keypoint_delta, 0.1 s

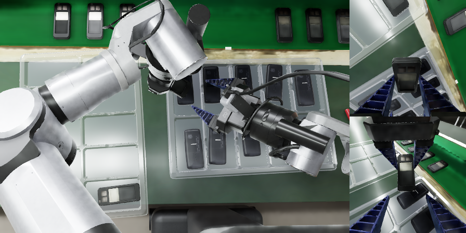R 110 756 200, -77 44 47, 49 -8 87, 73. L 24 761 245, -3 99 11, 47 -8 88, 47. Camera 862, 6 98 19, 100 -6 0

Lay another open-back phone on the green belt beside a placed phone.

R485508509497500495501499503 L504499501494501491503500512
